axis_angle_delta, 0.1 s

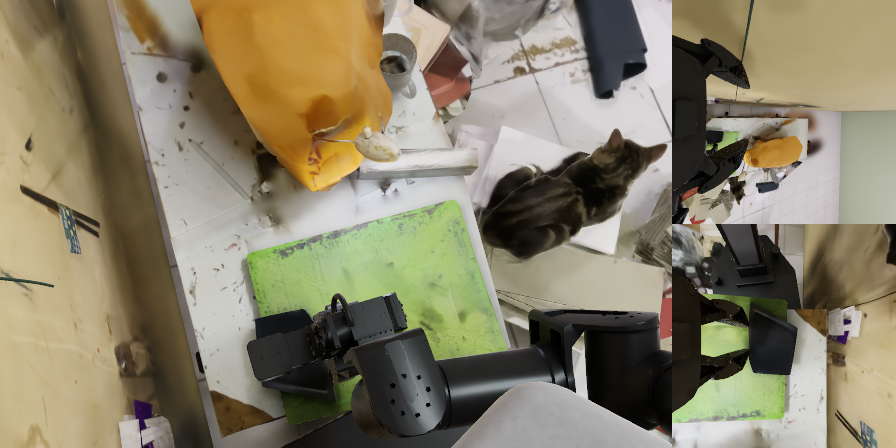R 278 18 34, 4 17 -98, 99 -15 1, 41. L 485 228 660, 57 -9 -82, -16 -99 0, 92. Camera 212 38 1029, 23 -11 -97, -45 -89 0

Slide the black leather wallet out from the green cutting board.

right position: -0.2 0.1 0.0; rotation: 0.26 0.87 0.41 0.5; gripper: 4.1
